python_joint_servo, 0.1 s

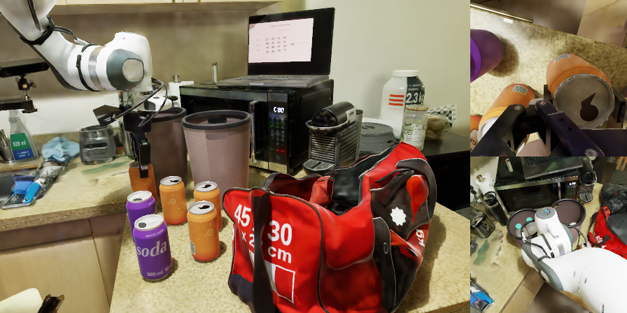R joints 11 2 20 -129 3 128 45, 433 271 130, -8 2 -100, 26 96 0, 58. Camera 95 -487 438, 63 70 -33, 73 -68 -5
arm.servo_j([0.191, 0.037, 0.345, -2.254, 0.055, 2.238, 0.778])
arm.gripper.move(0.058)

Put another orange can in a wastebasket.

arm.servo_j([0.183, -0.054, 0.342, -2.162, 0.083, 2.057, 0.752])
arm.gripper.move(0.039)
